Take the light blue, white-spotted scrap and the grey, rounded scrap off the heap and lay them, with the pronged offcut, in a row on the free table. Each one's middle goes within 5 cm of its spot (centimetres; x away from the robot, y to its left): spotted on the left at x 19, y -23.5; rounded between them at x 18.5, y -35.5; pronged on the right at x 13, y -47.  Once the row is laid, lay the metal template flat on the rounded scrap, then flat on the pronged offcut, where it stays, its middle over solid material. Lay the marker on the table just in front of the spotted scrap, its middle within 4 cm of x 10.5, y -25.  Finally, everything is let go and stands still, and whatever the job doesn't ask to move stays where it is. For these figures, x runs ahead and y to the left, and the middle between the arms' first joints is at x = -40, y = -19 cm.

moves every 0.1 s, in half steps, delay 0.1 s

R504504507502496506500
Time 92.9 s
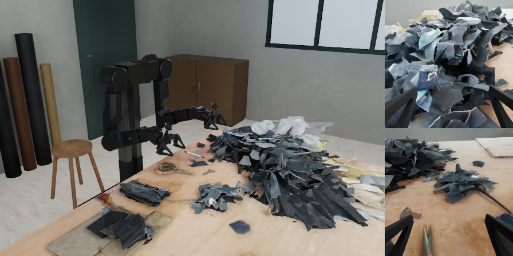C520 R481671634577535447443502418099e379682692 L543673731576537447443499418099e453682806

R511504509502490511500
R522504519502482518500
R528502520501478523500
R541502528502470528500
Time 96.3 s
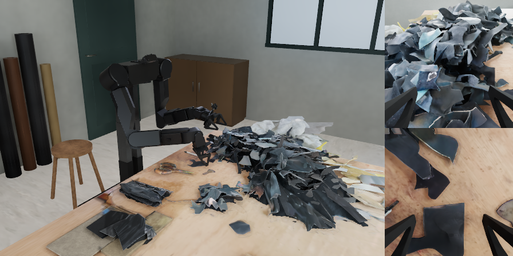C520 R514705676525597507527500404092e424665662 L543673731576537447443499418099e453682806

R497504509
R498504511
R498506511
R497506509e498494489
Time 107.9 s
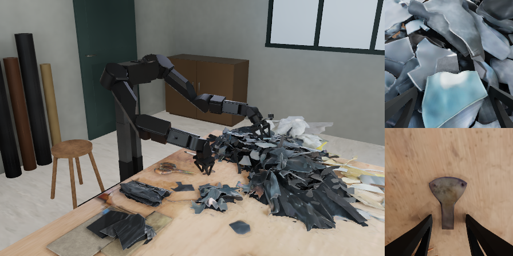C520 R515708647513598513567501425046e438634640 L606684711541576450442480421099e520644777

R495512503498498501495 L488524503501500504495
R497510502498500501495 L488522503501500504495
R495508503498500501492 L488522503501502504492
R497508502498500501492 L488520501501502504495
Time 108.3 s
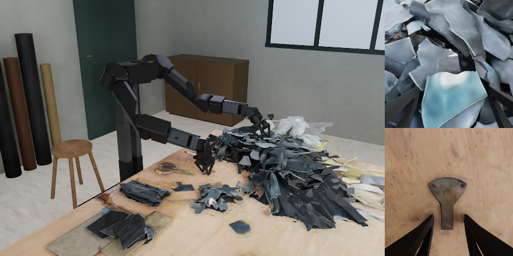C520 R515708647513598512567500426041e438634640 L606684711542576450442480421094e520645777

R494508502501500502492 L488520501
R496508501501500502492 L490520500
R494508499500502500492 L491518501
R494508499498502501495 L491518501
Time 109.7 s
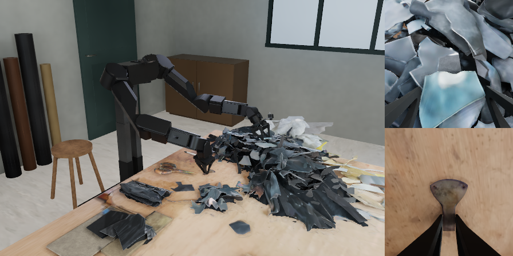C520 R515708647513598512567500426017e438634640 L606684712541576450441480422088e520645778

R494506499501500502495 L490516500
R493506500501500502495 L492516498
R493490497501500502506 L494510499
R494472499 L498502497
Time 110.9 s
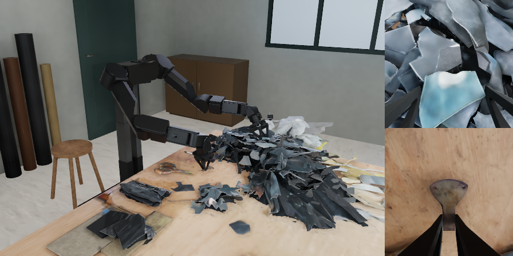C520 R514702648511599511567501426016e436634639 L603685714537580453443480421088e520646778

R508486497 L508440487493500490500
R505488497 L516442484492500488500
R505488497 L518448483492500488500
R505490497 L516452484492500491500
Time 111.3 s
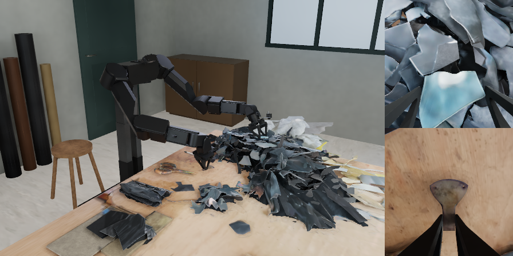C520 R514702648511599512567501425016e436634639 L602684714536581453443480421088e518648779

R504492495 L513454484493500490500
R501496497 L516454484493500490500
L513462487496502493500
L508476490
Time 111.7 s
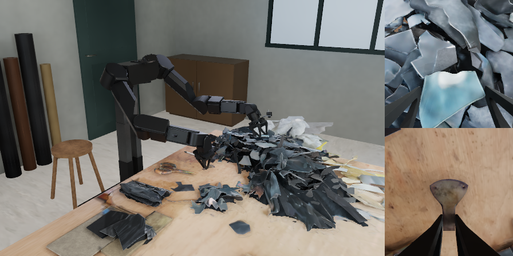C520 R515700648512599511567501426016e436634638 L603681714538579452442480421088e518647779

L509478492
L504488495
L501496497
hold
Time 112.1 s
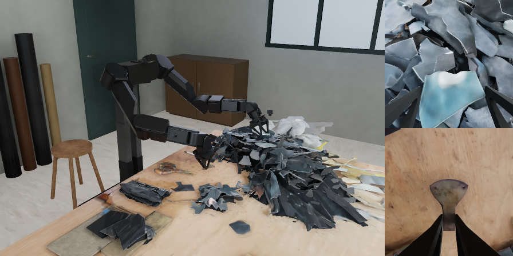C520 R515700648512599511567500426016e435634638 L604678713539578451442480421088e519647779

hold
R486494493500506500500 L487494487502502499500
R471484486500514500500 L474492479503504498500
R444476470500526500500 L448484458507508496500
R420478464501534502500 L427492453511512495500
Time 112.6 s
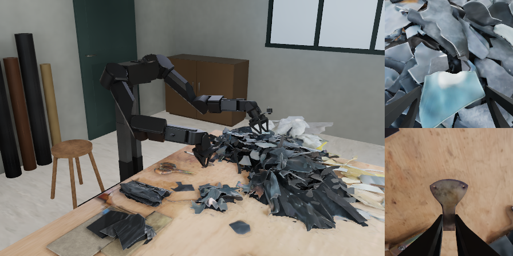C520 R512696645513599510560500420016e430634635 L602675710539578451441480422088e518648777

R403474460500538500500 L404492432513516494500
R399468455499540498500e379496456 L392484423514518493500
R399472457499538498500e383480459 L386484413513520491500
R395478452497536502500 L386492413515520490500
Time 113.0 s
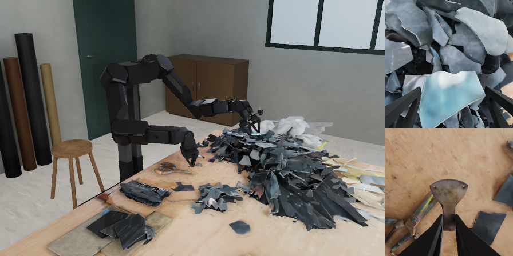C520 R494690634516599506532501405016e409637628 L585672698537581455433489426088e511654771

R399494465501534502500 L387512415516520492500
R403500467501534502500 L386526413514520493500
R409500462499532503500e416466482 L387542415515520494500
R414500462499530503500e423456482 L388554416517518496500
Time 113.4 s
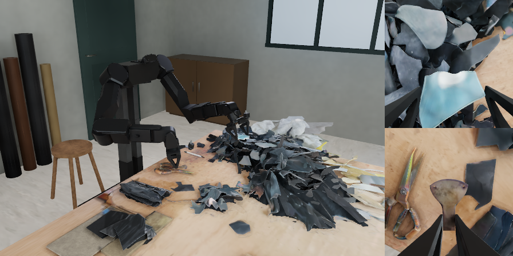C520 R476688625516599502505501400016e389633624 L565672681536583458425500434088e504658762

R427504467496520505500 L393566420517518496500e471506461
R450506483501514502500 L396574421518518498500e476500461
R473512499501508502500 L402590431522518497500
R491508504e498482494 L404592430521516498500
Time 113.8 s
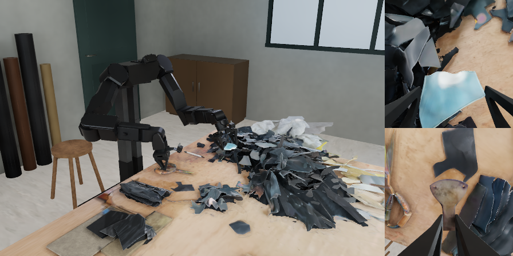C520 R464687618515599499490500400016e378627622 L546680664536585462418510444088e498658753

R497504502e503478491 L418598447516512502500
R492504498 L443602469513508501500
L474596501513502501500e501496494
L486586515512500504500e509494503
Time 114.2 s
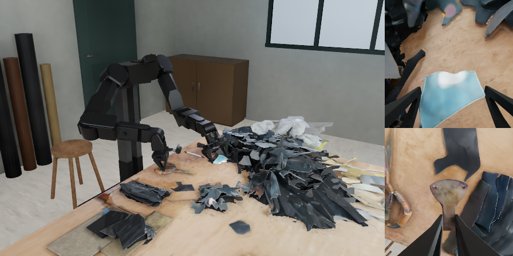C520 R463688619515599499489501401016e378625621 L534691652535586462414514451088e493658744

Re506482491 L497558517509504499500
Re506478491 L517538522508498497500
R498498497 L516528520506498498500
L513524520506498498500
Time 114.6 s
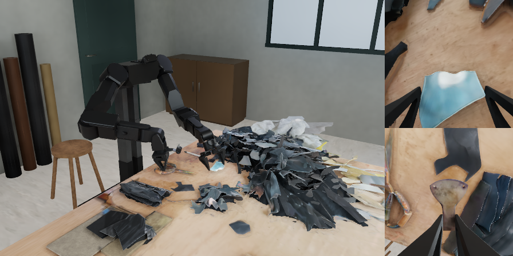C520 R463688619514599499490500401016e379623620 L530701651533587464413513452088e493657744

L511516517
L511516517e521490510
Re506484494 L510514515e521490510
Re504484495 L520512518507500496500
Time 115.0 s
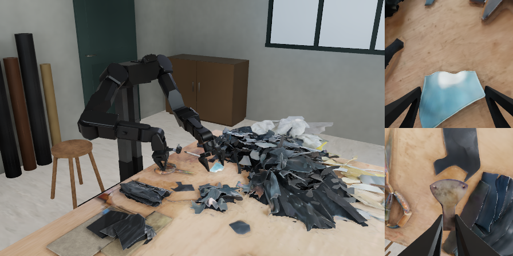C520 R463688619515599499490500401016e379623620 L529703651532588465413512452088e494656744

R497498495 L521512520505498497514
L518512519503498498513
L513512515503498498510
L507508510
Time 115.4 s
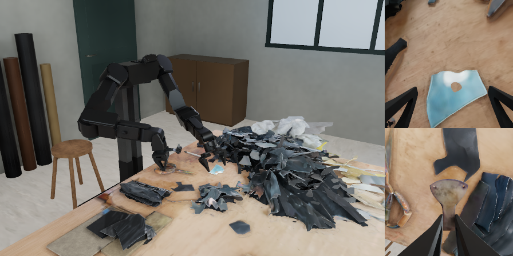C520 R463688619515599499490500401016e379621620 L531704653534588466414515452099e495656744

L499504503
hold
hold
hold
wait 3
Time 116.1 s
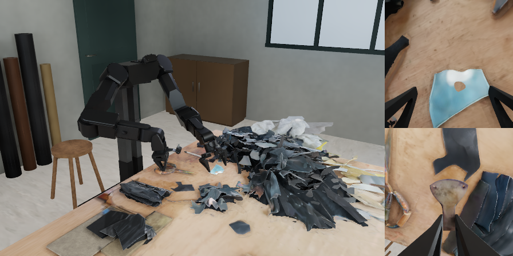C520 R463688619514599499489500401016e379621619 L532704653534588467414515452099e496656745

L500484500
L501466502
L513430505494496499500
L523402506488492496500
L547380516480484492500
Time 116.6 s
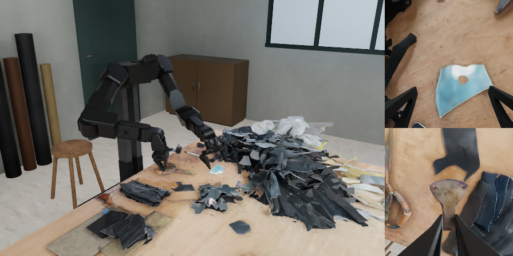C520 R463688619514599498489500401016e379621619 L532701655534589470414515451099e497656746

L569370531476478492500e543486539
L587372540473474492500e551480543
L600376544473474489500
L605402540472472490495
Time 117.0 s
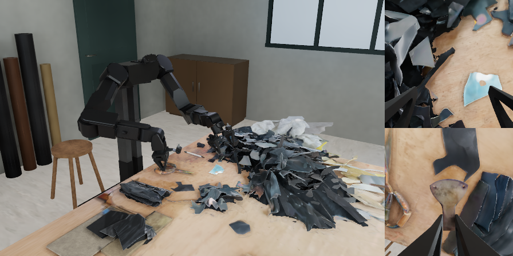C520 R463688619514599498489500401016e379621619 L544681662542584465423512437099e504654753

L615422538470472491495
L629454541476470492492
L636476541478470496494
L621508529484474501492
